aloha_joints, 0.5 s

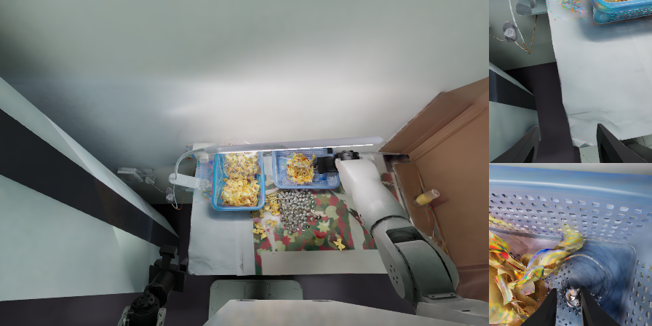R joints -21 -12 11 39 -8 -36 21, 630 -256 23, 36 26 -90, 17 -96 -21, 20. L joints -50 10 5 -113 3 23 10, 230 275 152, 63 -11 -77, -16 -99 0, 49. Torso joints -45. Base. Head 0 63. Camera 160 61 979, 45 0 -89, 1 -100 0
[-0.869, 0.175, 0.082, -1.975, 0.049, 0.406, 0.167, 0.54, -0.361, -0.206, 0.195, 0.686, -0.148, -0.626, 0.372, 0.22, -0.045, 0.000, 0.000, 0.000, 0.000, 1.101]

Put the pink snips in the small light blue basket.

[-0.869, 0.175, 0.082, -1.975, 0.049, 0.406, 0.167, 0.55, -0.148, -0.266, 0.169, 1.159, -0.136, -0.749, 0.292, 0.45, -0.045, 0.000, 0.000, 0.000, 0.000, 1.102]
